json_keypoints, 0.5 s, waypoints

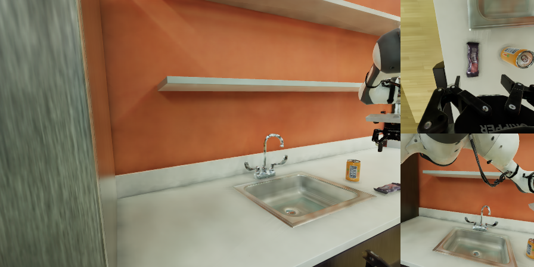R 405 -611 164, -1 0 -100, 100 -1 -1, 84. Camera -54 463 398, 92 -36 -14, -37 -93 -3
{"arm": {"points": [405.9, -611.4, 284.4, 353.2, -610.7, 164.8, 457.0, -612.1, 164.0]}}

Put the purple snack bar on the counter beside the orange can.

{"done": true}
